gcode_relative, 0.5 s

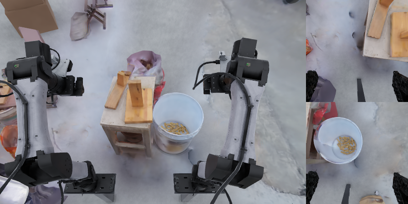R 272 -282 756, 49 -3 -87, -1 -100 2, 94. L 271 276 742, 45 -1 -90, 1 -100 2, 94. Camera -165 -41 1296, 57 0 -82, 0 -100 -1

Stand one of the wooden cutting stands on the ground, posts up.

T2 G91 G1 X19.9 Y-50.9 Z-10.0 A-0.1 B-1.3 C-0.1 S94.0
